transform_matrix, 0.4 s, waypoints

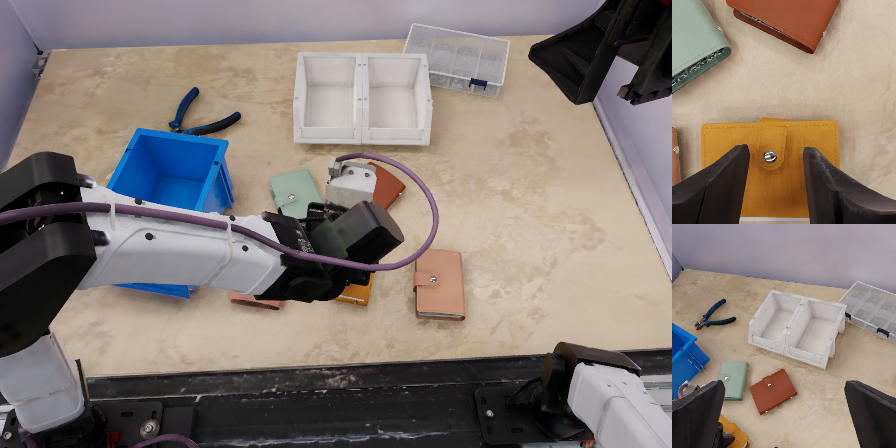R 251 -255 407, 89 41 -17, 39 -91 -18, 84. L 231 -39 51, 71 -19 -68, -25 -97 1, 37. Camera -119 -15 702, 53 -2 -85, -4 -100 0
right matrix: 0.229 0.386 0.894 0.251 -0.094 -0.905 0.415 -0.255 0.969 -0.179 -0.171 0.407; gripper: 0.084
left matrix: 0.659 -0.247 0.710 0.231 -0.161 -0.969 -0.188 -0.039 0.735 0.009 -0.678 0.051; gripper: 0.037

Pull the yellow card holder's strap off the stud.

right matrix: 0.228 0.386 0.894 0.251 -0.094 -0.905 0.415 -0.255 0.969 -0.179 -0.170 0.407
left matrix: 0.667 -0.257 0.699 0.229 -0.186 -0.966 -0.178 -0.035 0.721 -0.011 -0.692 0.041; gripper: 0.036
